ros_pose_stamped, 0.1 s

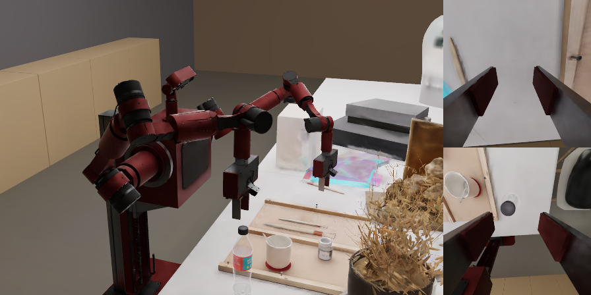R 407 -319 307, -1 -1 -100, -5 -100 1, 55. L 526 443 80, 0 4 -100, -23 -97 -4, 44. Base. Head 1 47. Camera 816 -1522 962, -34 88 -34, 93 36 0
right_pose: {position: {x: 0.4073, y: -0.3190, z: 0.3067}, orientation: {x: 1.000, y: -0.026, z: -0.002, w: 0.006}}
right_gripper: {position: 0.0545}
left_pose: {position: {x: 0.5259, y: 0.4434, z: 0.0799}, orientation: {x: -0.993, y: 0.114, z: 0.000, w: 0.018}}
left_gripper: {position: 0.0445}
base: {forward: 0.0000, left: 0.0000, turn_left: 0.000}
head: {pan: 0.015, tilt: 0.819}

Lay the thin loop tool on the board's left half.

right_pose: {position: {x: 0.4072, y: -0.3190, z: 0.3066}, orientation: {x: 1.000, y: -0.026, z: -0.002, w: 0.006}}
right_gripper: {position: 0.0543}
left_pose: {position: {x: 0.5278, y: 0.4984, z: 0.0777}, orientation: {x: -0.991, y: 0.137, z: -0.001, w: 0.010}}
left_gripper: {position: 0.0440}
head: {pan: 0.015, tilt: 0.817}
